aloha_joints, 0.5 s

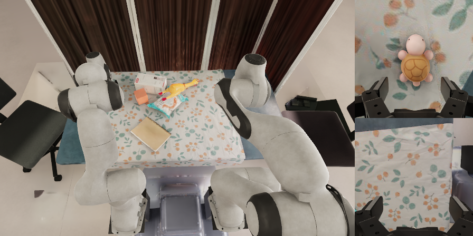R joints -1 -42 -1 -152 1 113 46, 340 -256 320, 5 2 -100, -100 5 -5, 85. L joints 9 39 6 -96 -6 135 128, 660 421 64, 0 -1 -100, -43 90 -1, 68. Camera -184 15 1103, 53 -2 -85, -3 -100 1
[0.158, 0.681, 0.113, -1.670, -0.108, 2.349, 2.229, 0.80, -0.012, -0.727, -0.018, -2.654, 0.012, 1.975, 0.805, 1.00]

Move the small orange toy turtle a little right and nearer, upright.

[0.150, 0.683, 0.117, -1.718, -0.105, 2.398, 2.217, 0.80, -0.012, -0.727, -0.018, -2.654, 0.012, 1.975, 0.805, 1.00]
